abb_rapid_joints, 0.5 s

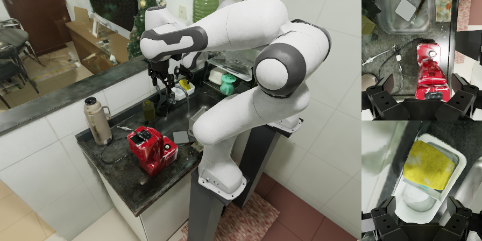R joints 15 40 -4 -112 8 162 24, 639 -151 128, 17 4 -98, -89 -42 -17, 76. L joints 1 -41 1 -154 1 113 46, 326 281 441, 0 1 -100, -100 0 0, 85. Camera -295 760 1007, 52 -49 -70, -69 -72 0
T_ROB_R: MoveAbsJ [14.7,40.4,-3.8,-111.8,8.3,162.0,24.4], vmax, fine, tool0;
T_ROB_R: g_MoveTo 76.2;
T_ROB_L: MoveAbsJ [1.0,-41.4,0.5,-154.2,1.0,112.6,45.8], vmax, fine, tool0;
T_ROB_L: g_MoveTo 84.9;

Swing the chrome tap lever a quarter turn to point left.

T_ROB_R: MoveAbsJ [11.5,41.4,0.1,-105.7,27.5,150.2,48.6], vmax, fine, tool0;
T_ROB_R: g_MoveTo 76.3;
